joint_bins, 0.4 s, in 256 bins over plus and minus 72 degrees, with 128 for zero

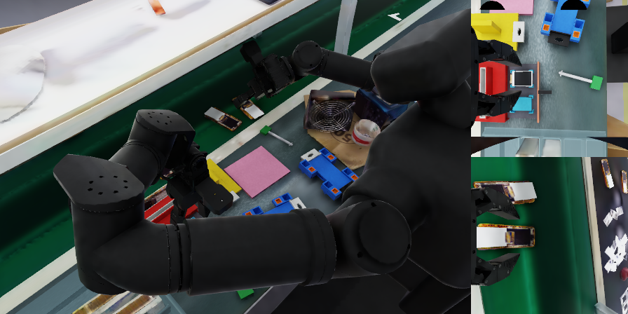R joints -44 -29 42 -82 -93 44 -61, 611 -186 22, 54 -6 -84, -13 -99 -1, 75. L joints 61 123 44 -111 -18 -36 -58, 349 256 65, 2 0 -100, 1 100 0, 53. Camera -56 497 862, 47 -44 -77, -69 -73 0

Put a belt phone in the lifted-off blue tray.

127 129 129 131 129 128 129 91 128 128 128 128 128 128 128 125
